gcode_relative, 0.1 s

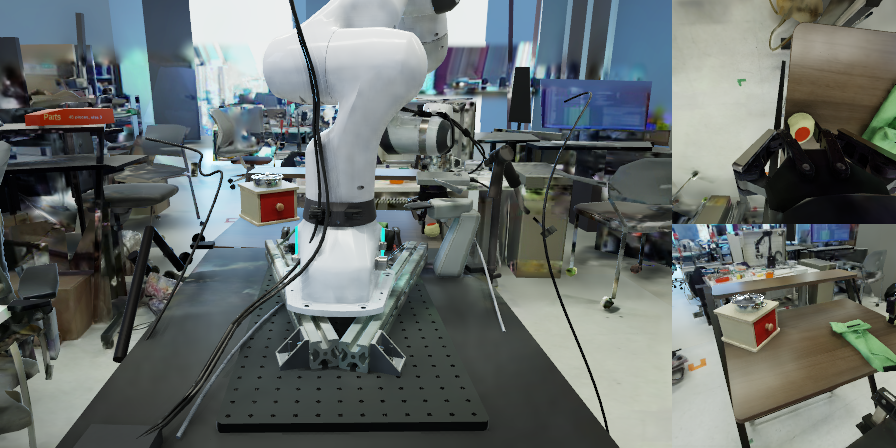R 575 -234 21, 0 0 -100, -3 100 0, 38. Camera -781 -27 413, 96 4 -27, 4 -100 0

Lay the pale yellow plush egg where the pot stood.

G91 G1 X0.0 Y0.0 Z0.0 A0.0 B0.0 C0.0 S0.0
